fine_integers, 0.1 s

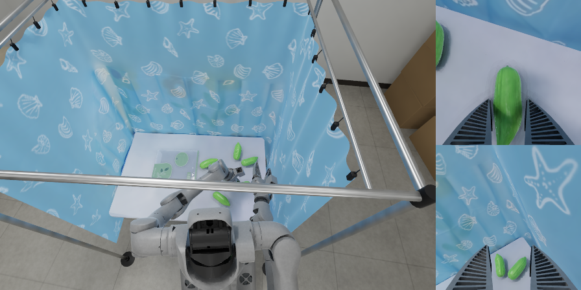R 399 -277 344, 91 -21 -37, -37 -83 -42, 71. L 428 -177 33, 3 -41 -91, -98 -21 6, 58. Camera -143 -28 1417, 55 -1 -84, -6 -100 -2
39871,-27701,34357,-23459,8502,-16875,7086,42777,-17720,3260,21878,-17421,4109,5844

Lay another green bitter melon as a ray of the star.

39881,-27703,34365,-23451,8502,-16872,7162,42829,-17995,3392,21820,-17372,4178,4880
